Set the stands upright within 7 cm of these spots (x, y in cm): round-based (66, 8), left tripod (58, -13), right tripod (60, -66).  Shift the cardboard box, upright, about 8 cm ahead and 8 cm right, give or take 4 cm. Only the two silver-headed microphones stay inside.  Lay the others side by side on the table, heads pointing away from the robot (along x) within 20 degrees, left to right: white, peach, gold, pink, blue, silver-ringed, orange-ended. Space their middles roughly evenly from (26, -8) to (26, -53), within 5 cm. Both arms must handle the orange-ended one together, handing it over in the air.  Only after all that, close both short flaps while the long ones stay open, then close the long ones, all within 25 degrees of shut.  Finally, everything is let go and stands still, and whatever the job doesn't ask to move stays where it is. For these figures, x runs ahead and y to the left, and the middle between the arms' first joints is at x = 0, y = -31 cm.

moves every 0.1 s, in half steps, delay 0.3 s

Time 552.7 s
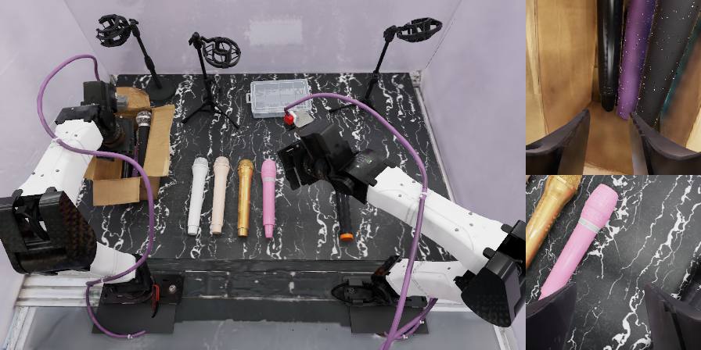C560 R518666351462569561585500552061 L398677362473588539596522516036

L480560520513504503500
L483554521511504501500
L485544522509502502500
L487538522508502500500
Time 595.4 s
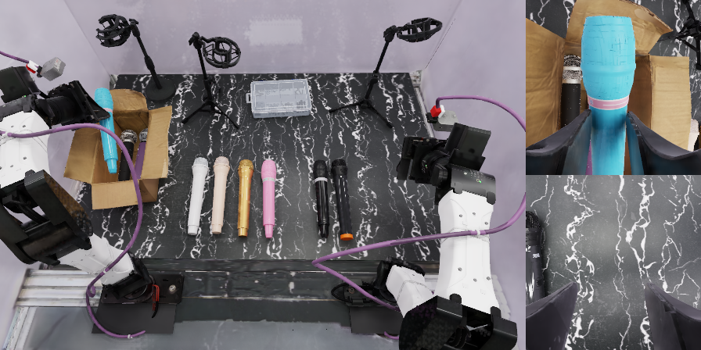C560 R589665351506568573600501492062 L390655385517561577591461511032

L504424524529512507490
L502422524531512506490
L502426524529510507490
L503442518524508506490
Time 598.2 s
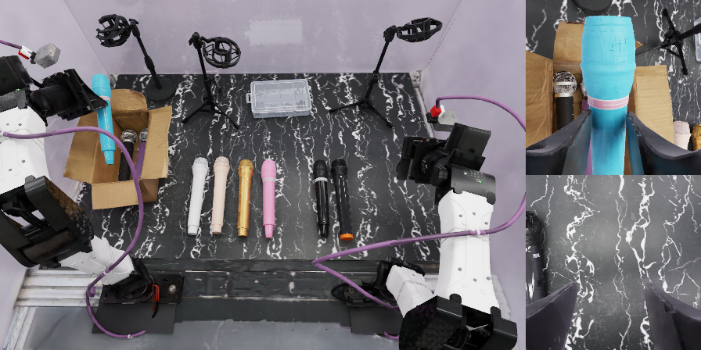C560 R589665351506568573600501492062 L396648387520557580593464503032

L585504469485498514490
L561508474488496511490
L559510474487494512490
L561508474487494512490
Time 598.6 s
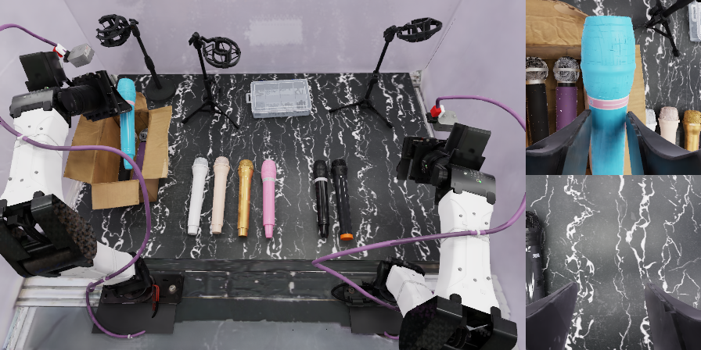C560 R589665351506568573600501492062 L412648384519563575595470501032

L575506472487496514490
L564500475490498511490
L558498476493496512490
L556498477493494512490
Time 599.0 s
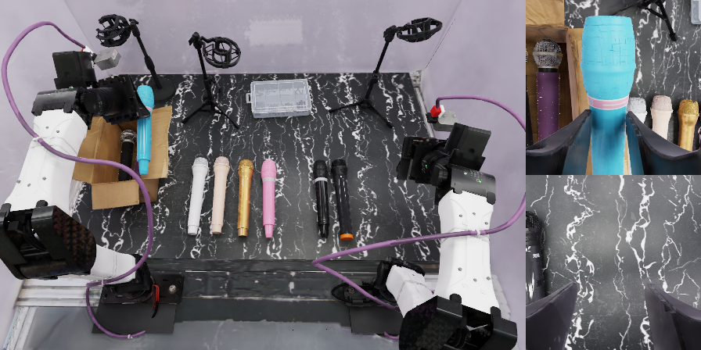C560 R589665351506568573600501492062 L424651381517570569597475501032

L571498477493494512490
L561494482496496509490
L556498485498494509490
L555502490498492509490
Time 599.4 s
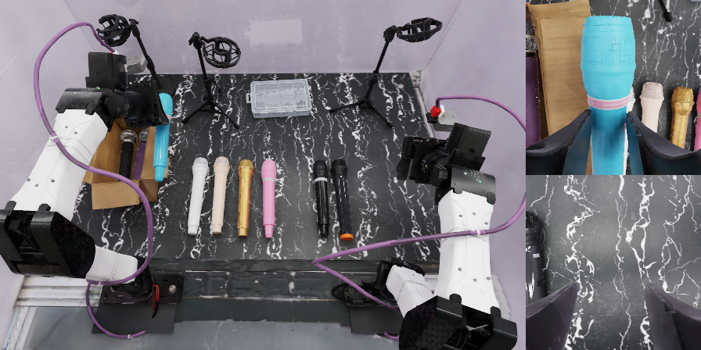C560 R589665351506568573600501492062 L435654377514575564598481501032

L567510488496494509490
L560510492496496507490
L556514493496494507490
L557514495500492506490
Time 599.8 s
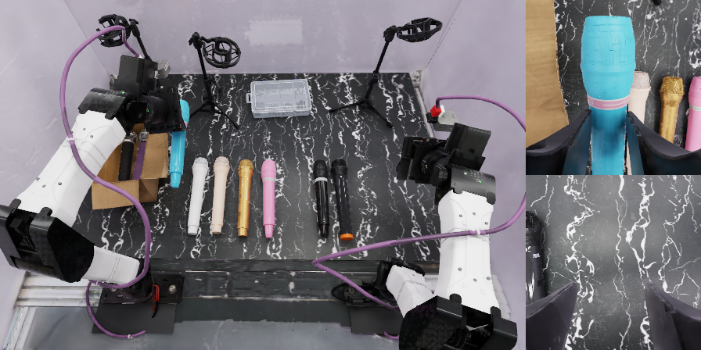C560 R589665351506568573600501492062 L446655373512578562599484500032

L569514494500492508490
L561510496502494506490
L560514499502494506490
L558512499503492505490
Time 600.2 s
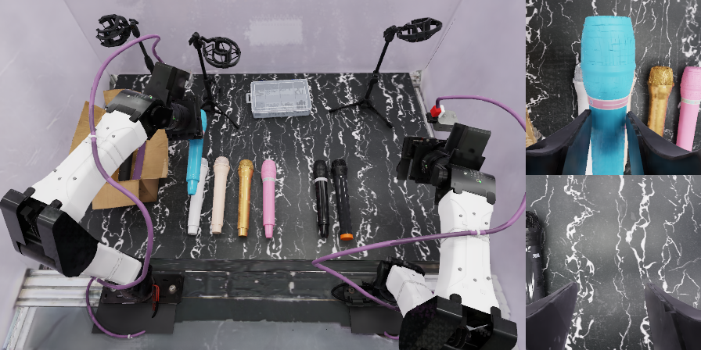C560 R589665351506568573600501492062 L456660370510581558599488500032

L569516496503492505490
L562508498503496503490
L564508500503494503490
L565508504505494503490
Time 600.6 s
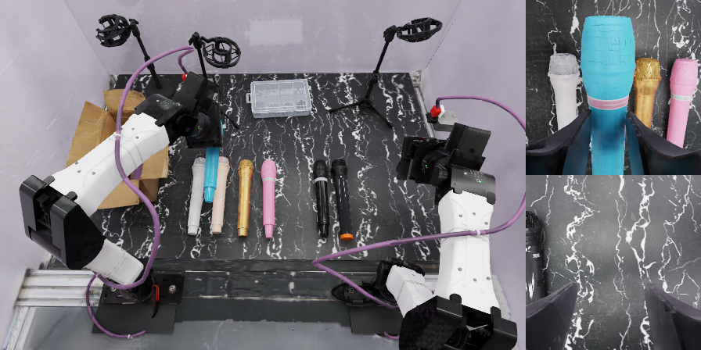C560 R589665351506568573600501492062 L466666367507583555600491500032

L574514499503494505490
L563512496503496503490
L563514496501494504490
L561512496502494506490
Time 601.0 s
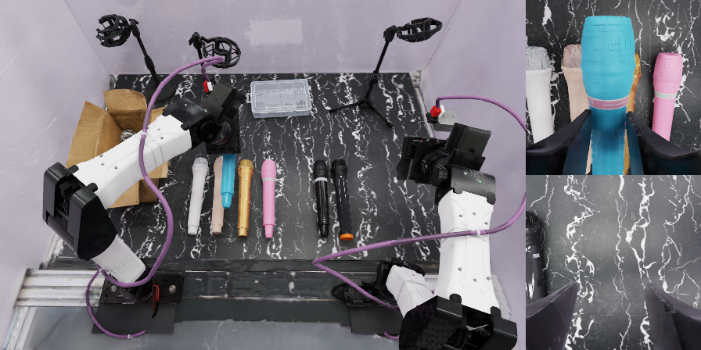C560 R589665351506568573600501492062 L477670366506584554600493500032

L574516497502494506490
L561514494502496506490
L559518489502496506490
L560516491502494506490
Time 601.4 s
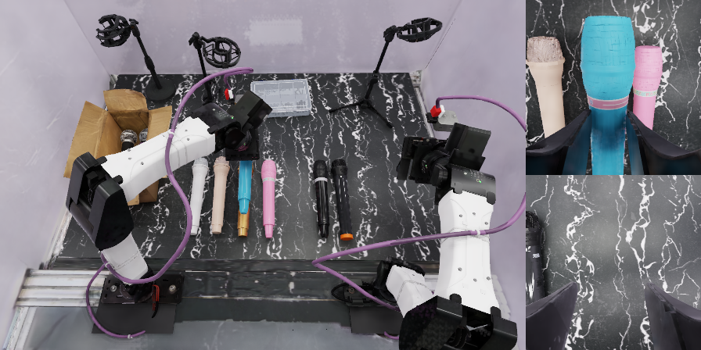C560 R589665351506568573600501492062 L488675364505585552600494500032

L573518493502494508490
L561516494502496508490
L557524489500498508490
L553524488500496508490
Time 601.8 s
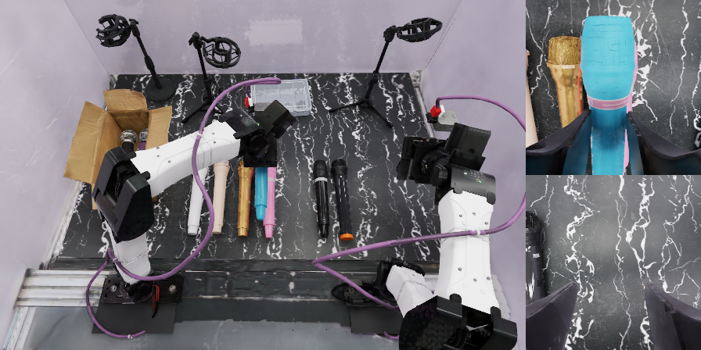C560 R589665351506568573600501492062 L499679362504586550600496500032

L565524489500496508490
L563542490500496508490
L556556483500498508490
L528544488500498508490
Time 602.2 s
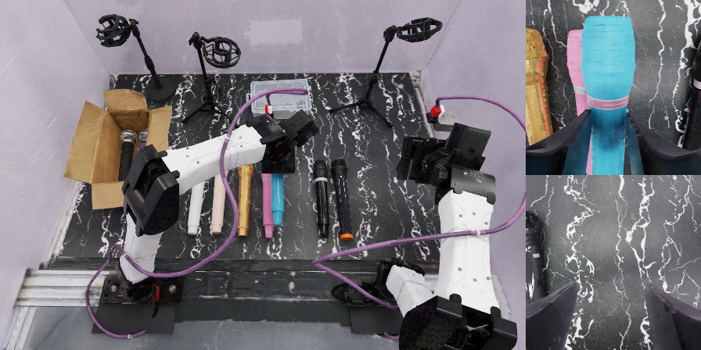C560 R589665351506568573600501492062 L509685360502588548600498500032

L514540498504496507490
L508536508507496502490
L509532510508498500490
L507536511509498502490
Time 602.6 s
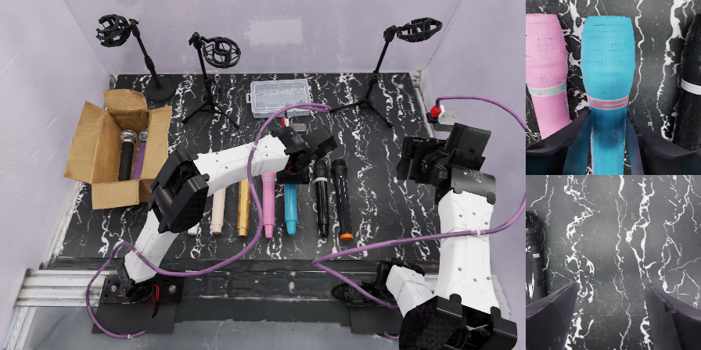C560 R589665351506568573600501492062 L515695356499590544600502500032

L502534506507500504490
L502526506507500504490
L499518504507500504490
L497516503505500505490
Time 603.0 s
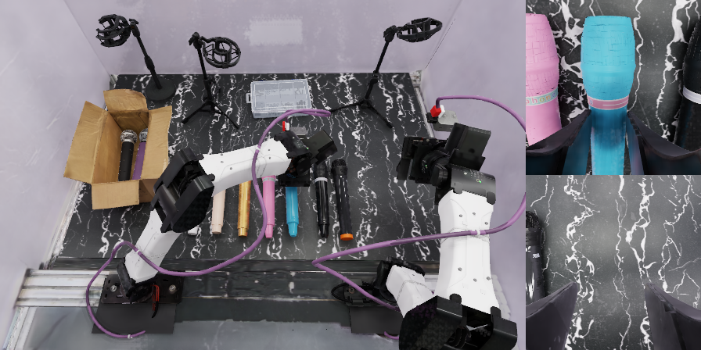C560 R589665351506568573600501492062 L517698357500589546600500501032

L496514501503500505518
L494512500503500505518
L494508500503500505517
L494504500502500506500
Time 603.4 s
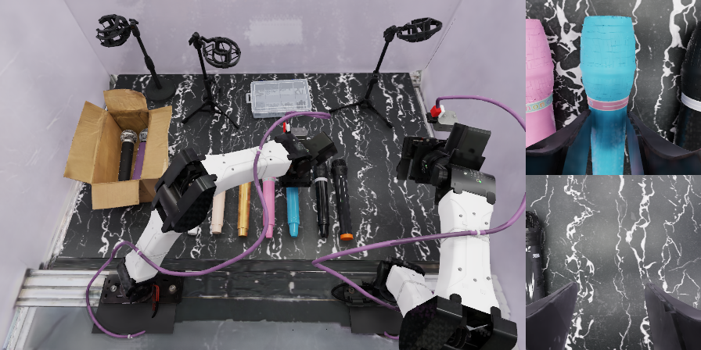C560 R589665351506568573600501492062 L517699358500588547600499501032

R487498499501498502460 L498468501
R473496501501496502460 L498436501
R471496499501496502460 L498428501
R446492500501492504476 L487416505
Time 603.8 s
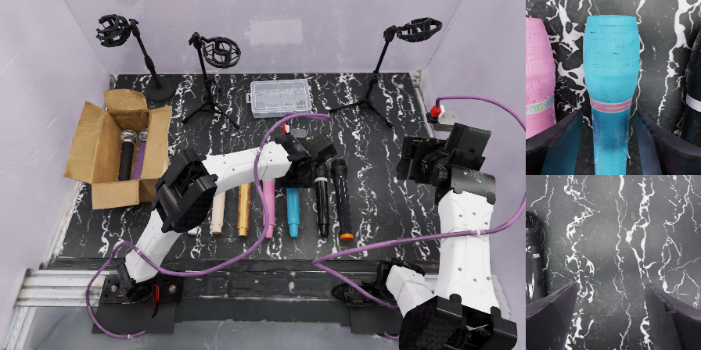C560 R589665351506568573600501492052 L516700358499588547600500501049

R427488498502492508481 L470418504
R415486498500490508493 L460414506502500506500
R410486495501492510500 L446408516505500503500
R414486494499494511500 L430406527506498500500
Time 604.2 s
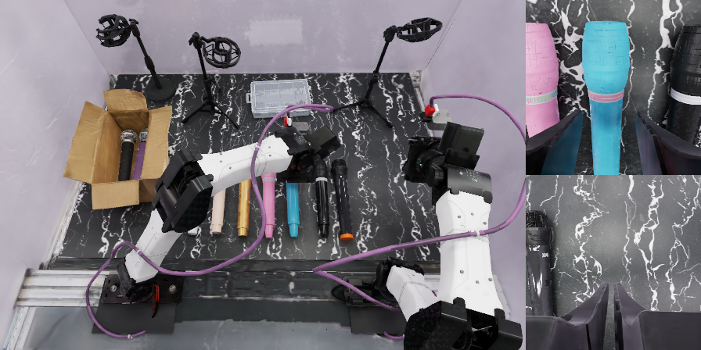C560 R582664352502568573600502496000 L517693358499588547600501501049

R414482496501496510500 L416402535508498500500
R439480497500500508500 L428422525508500500500
R440480499502500508500 L423438522505502503500
R438480502500500508500 L421452521505502503500
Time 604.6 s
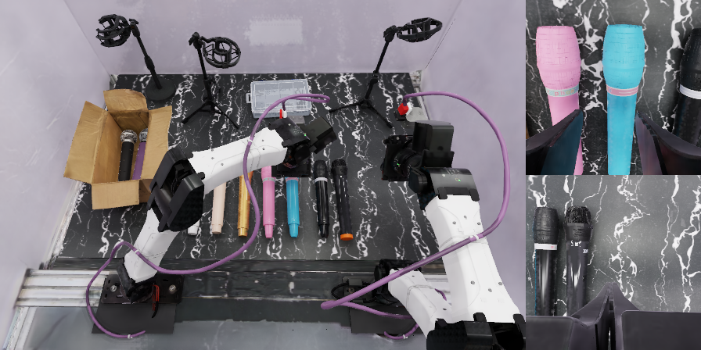C560 R567663352491568573600506506000 L511685361498588548600501503049

R420482502500496508500 L410452528505502503500
R435486503500496506500 L427448530506502498500
R437484504500500506500 L432440532509502496500
R436482507502500508500 L438440531509504494500
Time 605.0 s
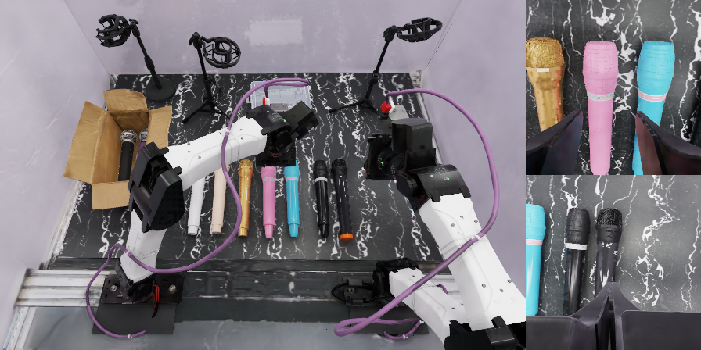C560 R556661352485567573599510511000 L499681364494588548600504504049

R417476507503496510500 L425446530507504496500
R434480507504496507500 L437450527507504496500
R435476511504498509500 L435448529509504496500
R429472514506498509500 L437448527509506494500
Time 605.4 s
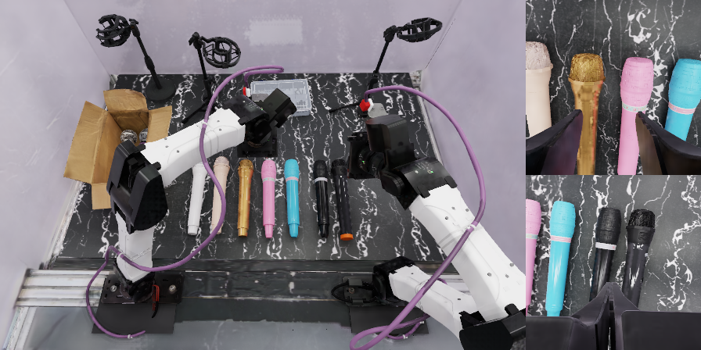C560 R544661352480568570598513516000 L488676369493587549600504506049

R413470515507496511500 L428448531507506494500
R427472515507496511500 L439450526507506494500
R429474514507498511500 L439450528509506496500
R427472515507498511500 L438452525509508496500
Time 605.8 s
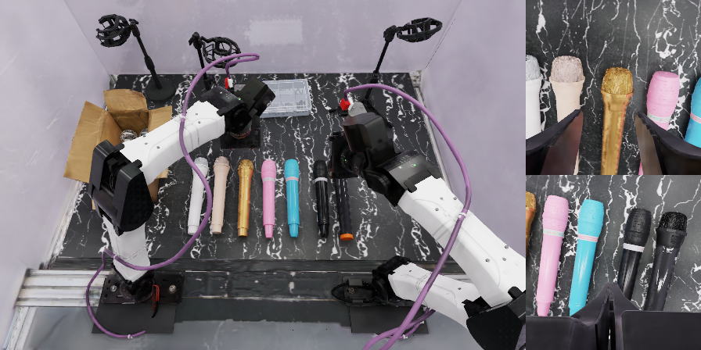C560 R533659352475568568597515521000 L477673374492586550600504508049

R408468514509494512500 L429450529507506496500
R423472512507494511500 L439452526509504494500
R427472513507496513500 L437448529509504496500
R423470514507496513500 L441446528511508495500
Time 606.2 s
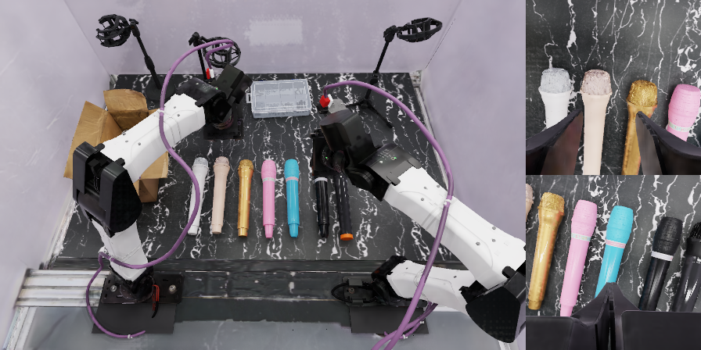C560 R522658352469567567595518525000 L467669379492585551600504509049

R408468514507494513500 L430444531511508495500
R421472513507494511500 L441444528511506495500
R423474512507494511500 L442440530513506495500
R422472510507494513500 L444438531513508495500
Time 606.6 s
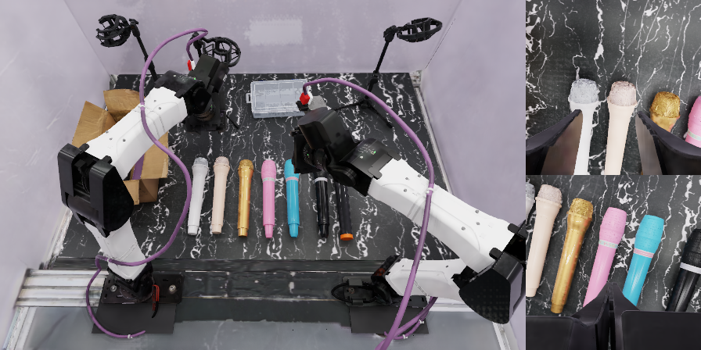C560 R511656353464566566593522530000 L456667383491585551599504510049

R407468510508492514500 L435430538515508494500
R420472509507494513500 L443430536517506493500
R420472509505494513500 L441428536515506494500
R418472509505492513500 L445432533515508496500
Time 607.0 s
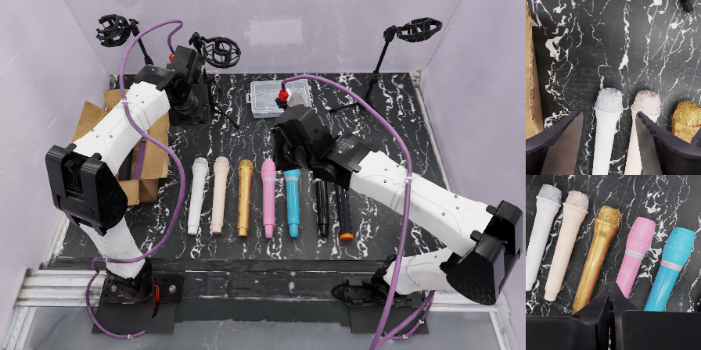C560 R500655354458564564591525534000 L445665387491585551599504512049

R403468509505490513500 L434428540515508496500
R419472507505492511500 L442444530512506497500
R416476503505490511500 L442452530508508498460
R416474502504490514500 L444462531506508498460
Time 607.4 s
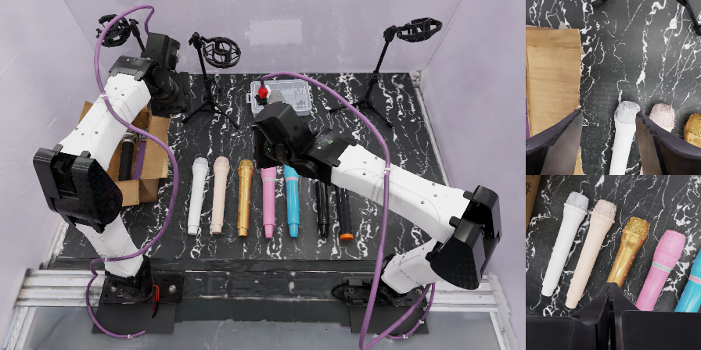C560 R488653355453562563588528538000 L435659392491583555599502513049

R399470502504488515500 L433462536504508499462
R415474500504490514500 L444468529504506499490
R415476498504488514500 L446472531504508499500
R412476496504486514500 L448478532504508499500
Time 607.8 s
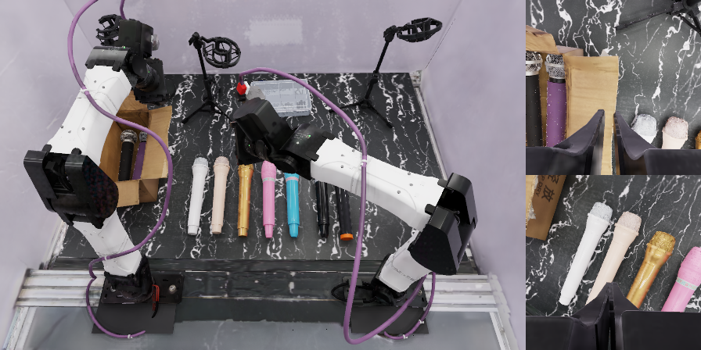C560 R477652356448560561585530542000 L424654397490581558599501515004

R396470498502484516500 L439478543506508498500
R414476496502486514500 L449480534506506498500
R413486492501486512500 L450486538506506498500
R413492492501484512500 L453490543508506498500
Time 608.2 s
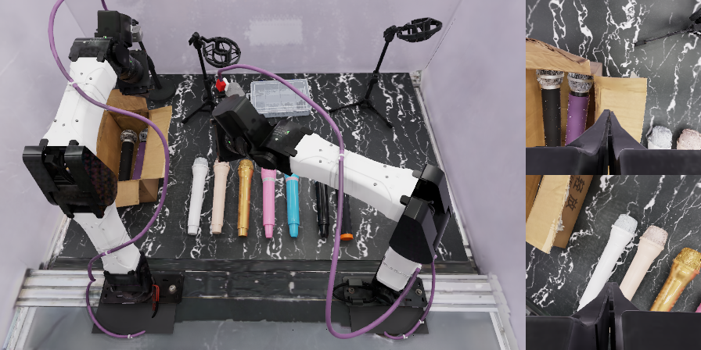C560 R465650357443557559582533547000 L414653403489580559599502516000

R397486494502482516500 L445490558510506497500
R388498492503478518500 L436502562512504499500
R390506492503476518500 L437506566512502499500
R390508492503474520500 L445508566512504499500
